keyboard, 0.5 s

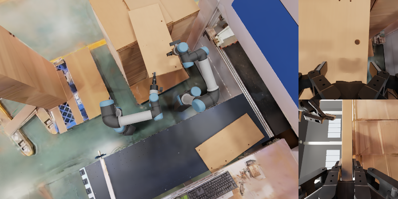R 49 1456 539, 5 0 100, 0 100 0, 18. L 219 1399 725, -12 94 32, 93 -1 36, 85. Camera 1941, 0 98 20, 100 0 0

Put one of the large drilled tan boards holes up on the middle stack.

R> d2 f1 w28 x18
